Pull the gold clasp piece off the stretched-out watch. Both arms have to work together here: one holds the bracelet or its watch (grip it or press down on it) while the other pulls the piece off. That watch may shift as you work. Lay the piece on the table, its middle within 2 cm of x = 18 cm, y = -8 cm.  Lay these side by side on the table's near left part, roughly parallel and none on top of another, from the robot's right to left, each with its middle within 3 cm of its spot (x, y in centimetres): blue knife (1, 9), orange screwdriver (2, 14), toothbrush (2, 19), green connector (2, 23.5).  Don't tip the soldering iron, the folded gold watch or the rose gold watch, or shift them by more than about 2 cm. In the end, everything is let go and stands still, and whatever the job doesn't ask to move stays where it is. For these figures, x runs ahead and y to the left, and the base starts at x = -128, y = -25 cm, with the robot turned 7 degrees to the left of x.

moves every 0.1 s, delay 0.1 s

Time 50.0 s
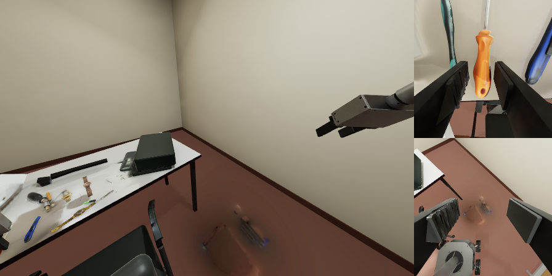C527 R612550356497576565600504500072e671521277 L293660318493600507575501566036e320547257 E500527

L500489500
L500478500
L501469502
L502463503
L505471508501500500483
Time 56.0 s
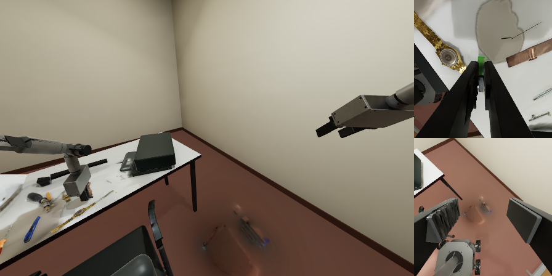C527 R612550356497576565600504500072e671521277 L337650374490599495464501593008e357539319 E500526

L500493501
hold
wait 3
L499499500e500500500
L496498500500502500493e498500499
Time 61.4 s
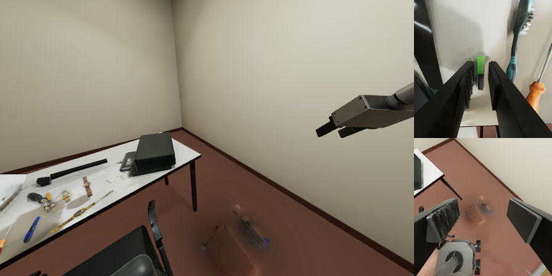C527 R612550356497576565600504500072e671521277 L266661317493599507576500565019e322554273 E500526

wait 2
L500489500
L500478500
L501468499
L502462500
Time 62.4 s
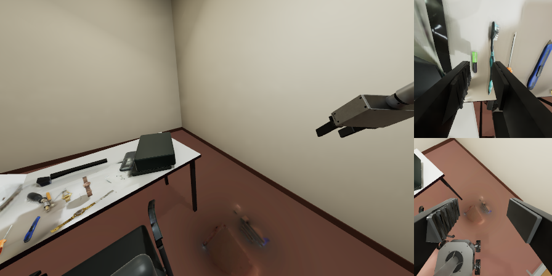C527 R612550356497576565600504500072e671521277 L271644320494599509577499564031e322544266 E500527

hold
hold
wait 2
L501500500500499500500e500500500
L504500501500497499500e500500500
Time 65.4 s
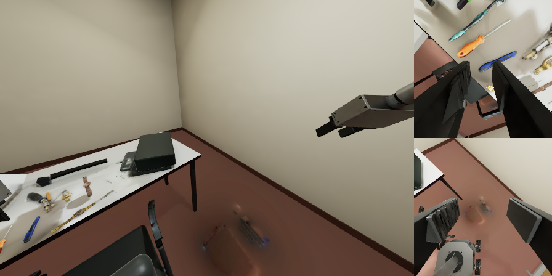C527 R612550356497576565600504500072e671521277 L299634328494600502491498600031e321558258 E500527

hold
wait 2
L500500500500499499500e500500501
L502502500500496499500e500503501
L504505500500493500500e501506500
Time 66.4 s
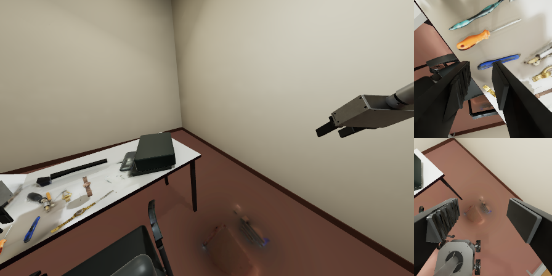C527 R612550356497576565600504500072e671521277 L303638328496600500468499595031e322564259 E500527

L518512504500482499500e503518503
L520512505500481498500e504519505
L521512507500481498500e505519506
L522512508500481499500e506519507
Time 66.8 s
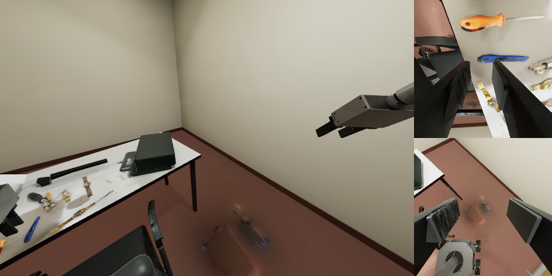C527 R612550356497576565600504500072e671521277 L311643329497600498442500581031e323571261 E500526

L524511510501482499500e506519508
L524509511501483499500e507518509
L523508511500484499500e507517510
L522506511501486498500e507515510
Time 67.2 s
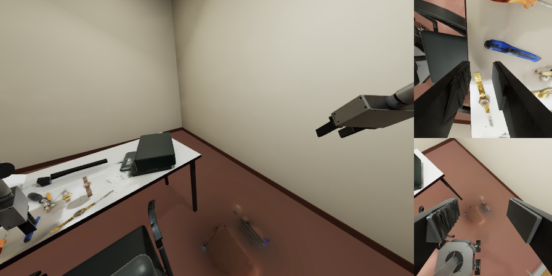C527 R612550356497576565600504500072e671521277 L321648333498600498422500562031e326578264 E500526

L519505510501488499500e506512508
L516504508501490499500e505510508
L512502507501493499500e504507506
L507501504500496500500e503504504
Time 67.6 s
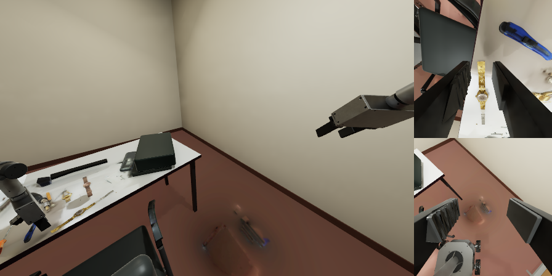C527 R612550356497576565600504500072e671521277 L327649337500600499413500550031e328583267 E500526

L503500502e501501503
hold
hold
hold
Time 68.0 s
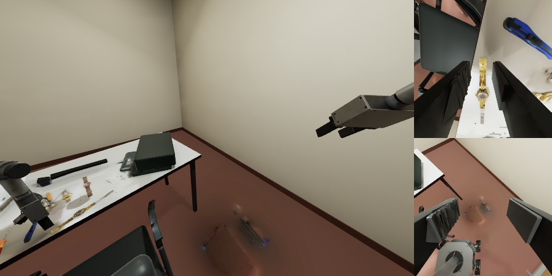C527 R612550356497576565600504500072e671521277 L328650337499600499413500549031e329584268 E500526

hold
L500513502e502504500
L501538505e506512502
L502544503e507514502
L502522500e504507501
L500504500
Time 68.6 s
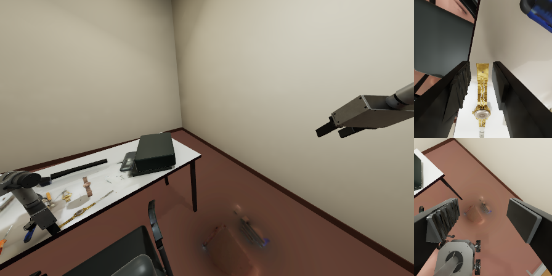C527 R612550356497576565600504500072e671521277 L329663339499600499413500549031e331588269 E500526

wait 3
L500501500
hold
L500501500
L500502500e509515501
L500500500
L500500500500500500500
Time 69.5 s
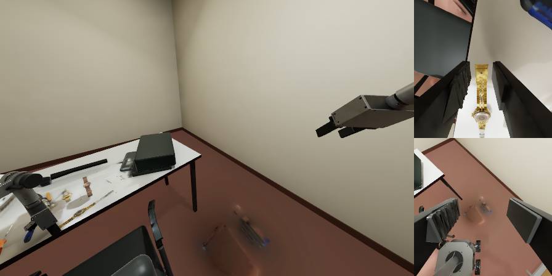C527 R612550356497576565600504500072e671521277 L328663339499600499413500549031e332590269 E500526

hold
hold
L500500500500500500469
L500500500500500500469
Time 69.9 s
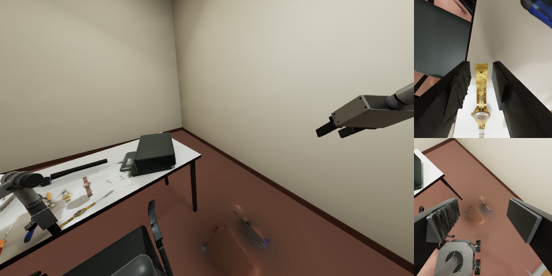C527 R612550356497576565600504500072e671521277 L328663339499600499413499549016e333591269 E500526

L500500500500500500485
L500500500500500500485
L500500500500500500485
L500493500
L500486500
L504475508
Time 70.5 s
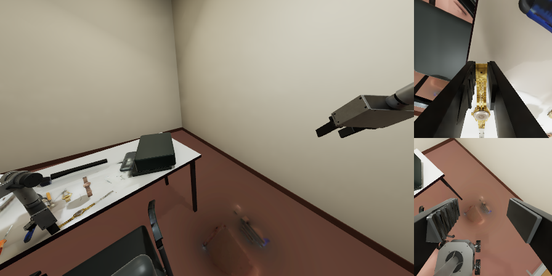C527 R612550356497576565600504500072e671521277 L328660339499600498413500549016e333591271 E500526

L507467514e506501519
L513461526e510499531
L519458536
L520456538
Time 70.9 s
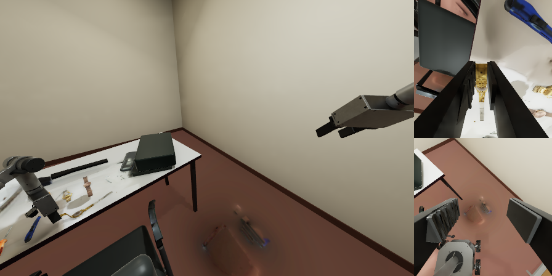C527 R612550356497576565600504500072e671521276 L333645347499600498413500549016e335588281 E500526

L519456536e513483542
L519456536e517484543
L522456538
L520455537
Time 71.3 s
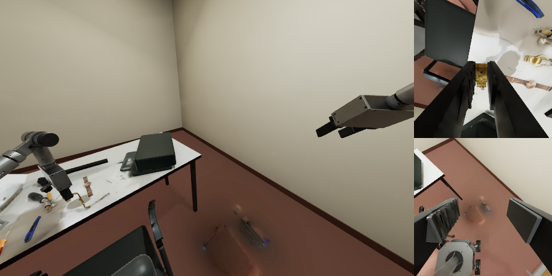C527 R612550356497576565600504500072e671521276 L341627362499600498413500549016e340578298 E500526

L519455535
L520455535e528471540
L520454536e534470540
L515473523
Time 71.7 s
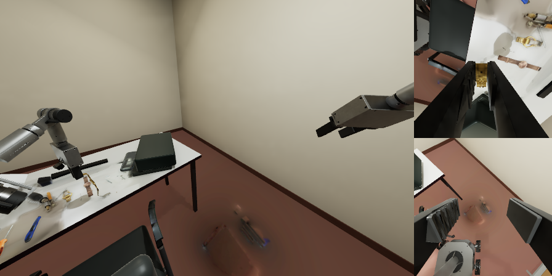C527 R612550356497576565600504500072e671521276 L349610376499600497413500549016e348567312 E500526

L505490507
hold
hold
hold
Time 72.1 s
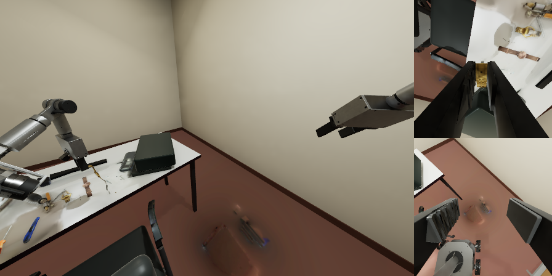C527 R612550356497576565600504500072e671521276 L351607378499600499413500549016e351563316 E500526

hold
hold
hold
L501499501501501500490e500500500
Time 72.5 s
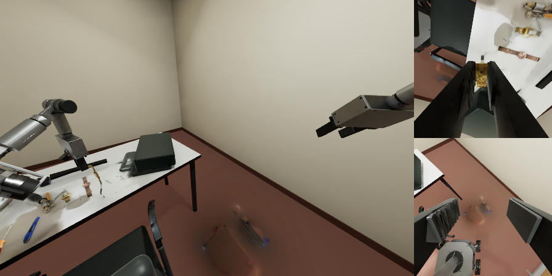C527 R612550356497576565600504500072e671521276 L351607378499600499413500549016e351563316 E500526

L503498503501504500490e501500500
L506497506502509501490e502499502
L510495510504513502490e503499502
L514493513505516502490e504499503
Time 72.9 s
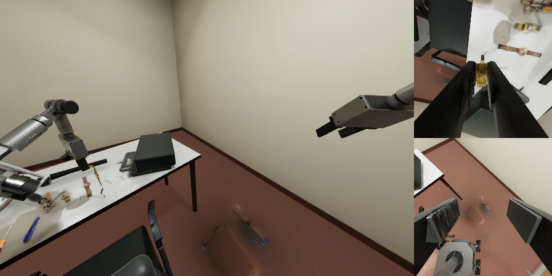C527 R612550356497576565600504500072e671521276 L353606380498600501420497559016e352563317 E500526

L517491516506520503490e506499504
L521489518507524504490e506498505
L525488519507526505490e507498506
L528486520507529506490e509497506
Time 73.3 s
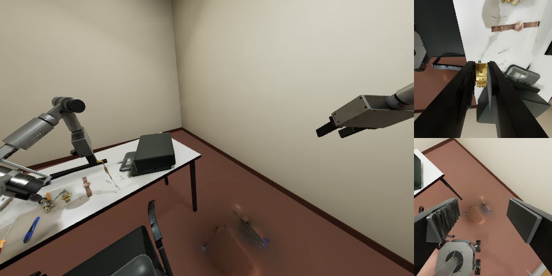C527 R612550356497576565600504500072e671521276 L361602388494599512445487583016e355563319 E500526

L532484521508531506490e509497507
L536481521509533507490e509498506
L540480520510535508490e510497507
L543479519510536509490e510497507
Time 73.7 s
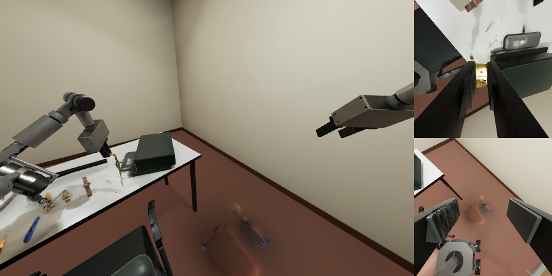C527 R612550356497576565600504500072e671521276 L377595397495596528495472596016e359562322 E500526

L545477516510536511490e511496507
L548475514511536511490e511496507
L550474511512537512490e511496506
L551474507512536513490e511496506
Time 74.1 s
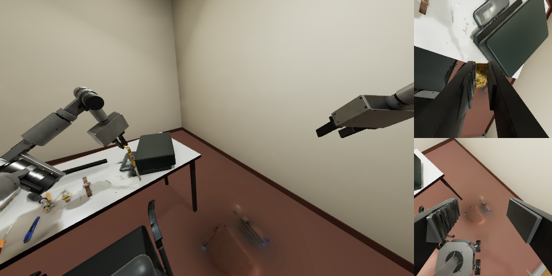C527 R612550356497576565600504500072e671521276 L397585404500589545551461577016e363561325 E500526

L552474504512535513490e512495506
L553474501513534513490e511495506
L552474498513533513490e511495506
L549475495513532514490e511495506
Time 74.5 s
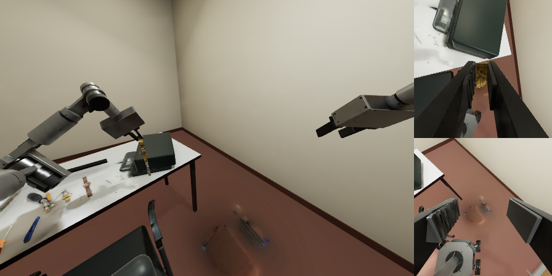C527 R612550356497576565600504500072e671521276 L419575405510580559588466532016e368559327 E500526

L547476492513529513490e511495505
L544477489512527512490e510495505
L541479488512525512490e509495504
L537481488511522511490e508495504
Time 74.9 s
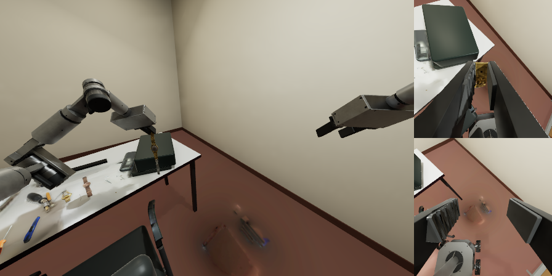C527 R612550356497576565600504500072e671521276 L438566401522572566597482487016e372557329 E500526

L532484488510519509490e507496503
L526486489509515507490e506497502
L520489490507512506490e505498502
L515492492505509505490e504498501
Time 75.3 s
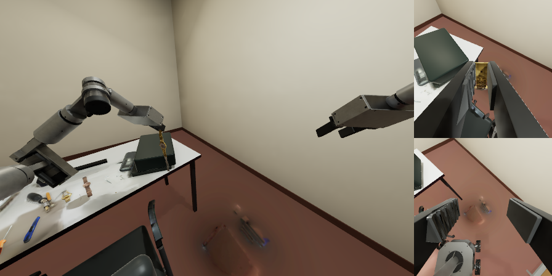C527 R612550356497576565600504500072e671521276 L449560396530566568592497462016e374556330 E500526

L508495495503505502490e502498500
L503497498e500499500
hold
hold
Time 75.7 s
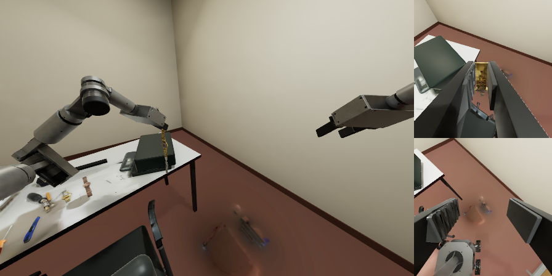C527 R612550356497576565600504500072e671521276 L452559395532565569591500458016e375556331 E500526

hold
hold
hold
hold
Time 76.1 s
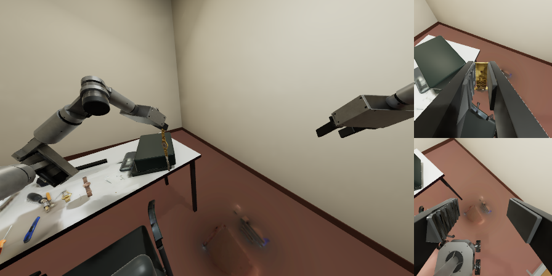C527 R612550356497576565600504500072e671521276 L452559395532565569591500458016e375556331 E500526

hold
hold
hold
R497499501e499498500
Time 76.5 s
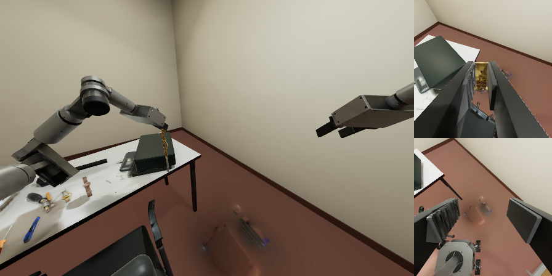C527 R612550356497576565600504500072e670520277 L452559395532565569591500458016e375556331 E500526

R490496505501496499500e496493502
R481492510502492498500e492488505
R471489516502489498500e487482509
R460488520502486497500e482477513
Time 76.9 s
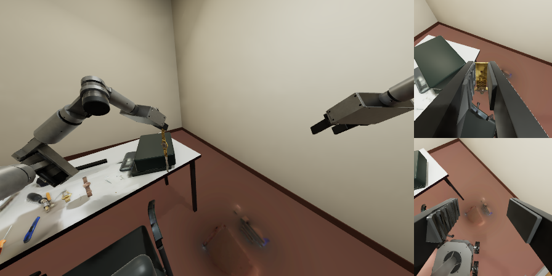C527 R604546360491574566599502511072e667516279 L452559395532565569591500458016e375556331 E500526

R449489523503484497500e476474517
R437490526504481497500e471474522
R427493527505479497500e466476527
R418498527505477498500e461480531
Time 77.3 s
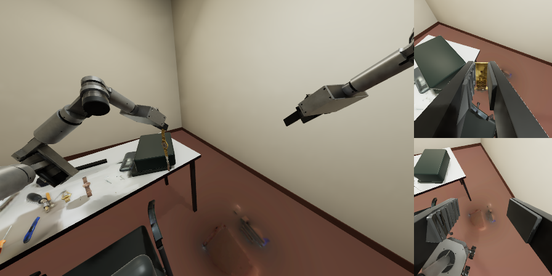C527 R577541372475570566592497538072e655507288 L452559395532565569591500458016e375556331 E500526

R410503525505476500500e456485535
R403508522505476502500e452492538
R399514518505476503500e448499541
R398519514505478505500e447508541
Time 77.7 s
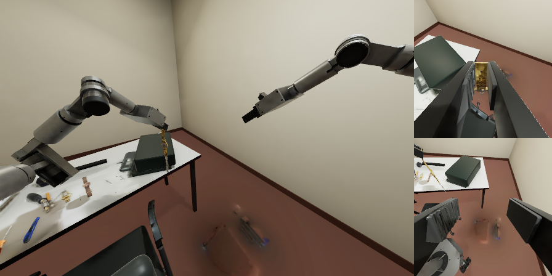C527 R535543382449563558572494569072e636504304 L452559395532565569591500458016e375556331 E500526

R400523510505480507500e447517540
R404526505505482509500e448524537
R412528502505484510500e451530533
R421528501504487511500e454535528
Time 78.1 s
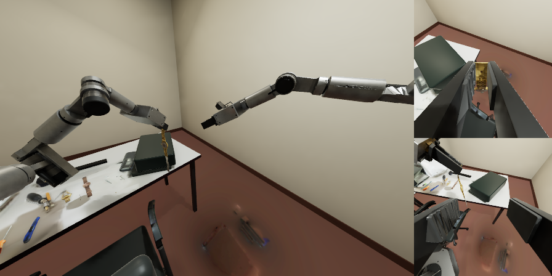C527 R494552385427550546551495586072e615512319 L452559395532565569591500458016e375556331 E500526

R431528500503491511500e457538523
R441528499503494511500e462538518
R452526499502497510500e467537513
R463524500501499508500e473533509
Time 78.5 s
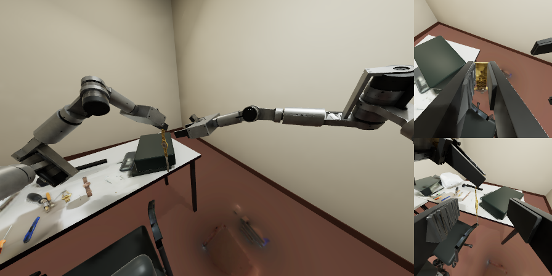C527 R468562386415534541543498590072e599527327 L452559395532565569591500458016e375556331 E500526

R472518500501499507500e478527505
R481514500501500505500e485520503
R490509500e491512501
R496503500e496504500
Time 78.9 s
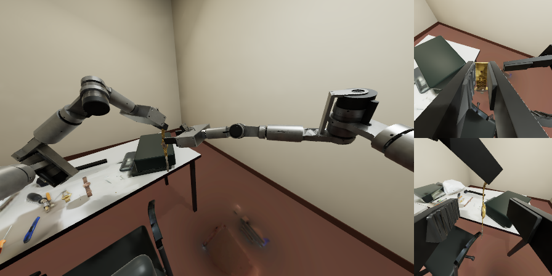C527 R459568385413527541542500591072e592536329 L452559395532565569591500458016e375556331 E500526

hold
hold
hold
hold
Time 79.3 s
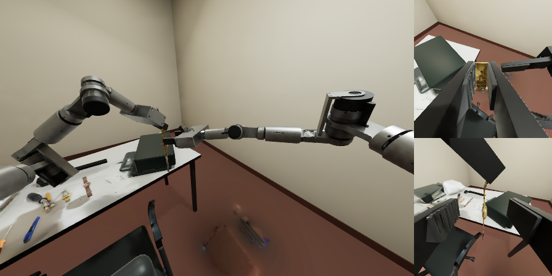C527 R459568386413527541542500591072e590538329 L452559395532565569591500458016e375556331 E500526

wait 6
R495499502e496504500
R484498507502500501500e484514500
R474500511e472525498
R472507513e466530495
R477513512498500500500e468528493
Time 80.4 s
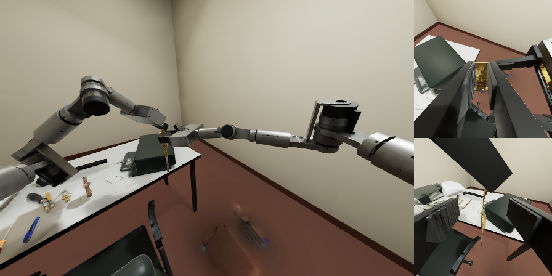C527 R451568391413525542542497591072e582545329 L452559395532565569591500458016e375556331 E500526

R486512507e479519494
R494505502e492508497
hold
hold
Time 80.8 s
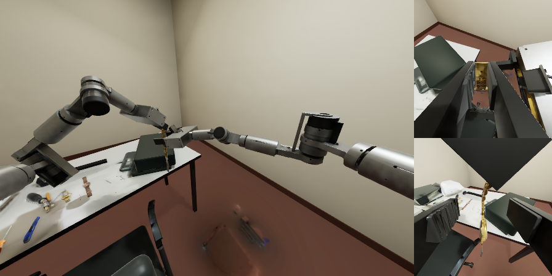C527 R447571393413526541542499591072e576551327 L452559395532565569591500458016e375556331 E500526

hold
hold
R500499499500500500460
R500499499500500500460
R500499500500500500460
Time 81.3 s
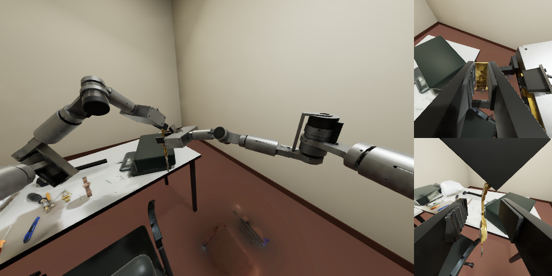C527 R447571392413526541542500591036e576551327 L452559395532565569591500458016e375556331 E500526

R500499500500500500464
R500499499500500500486
hold
hold
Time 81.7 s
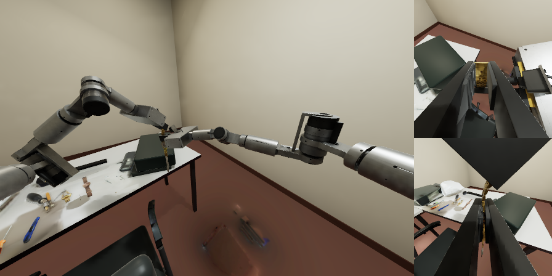C527 R447572392413526541542500591003e576551327 L452559395532565569591500458016e375555331 E500526

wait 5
L501497502
L502493505
L503492505
L503491505e513501503
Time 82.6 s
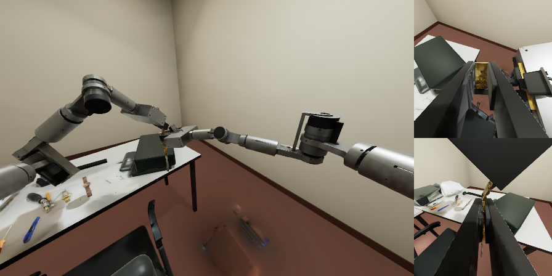C527 R447571393413526541543500590003e576550327 L452558396532566568590500457016e376555331 E500526

L503490506e516503504
L504489506
L505487507
L505485510
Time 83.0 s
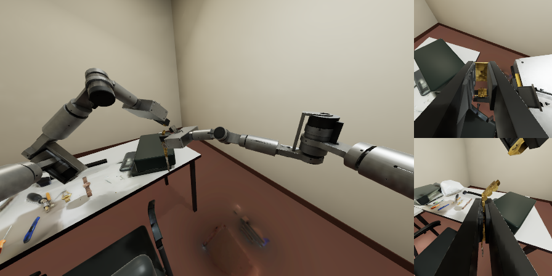C527 R447572392413527541542500591003e576551327 L453553400532565569591500458016e381554332 E500526

L503490506e513498503
L502496500e508502501
L502499499
hold
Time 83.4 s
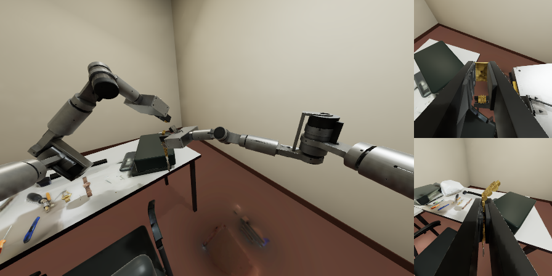C527 R447572392413527541542500591003e576551327 L455551401533565569591500458016e385553333 E500526

hold
hold
hold
hold
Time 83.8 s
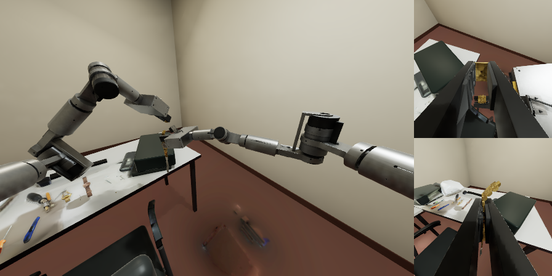C527 R447572392413527541542500591003e576551327 L455551401533565569591500458016e384553333 E500526

L496507503499499501490e497501499
L485528513494497501490e490505497
L469557524487494500490e479512494
L450583530482490500490e470517490
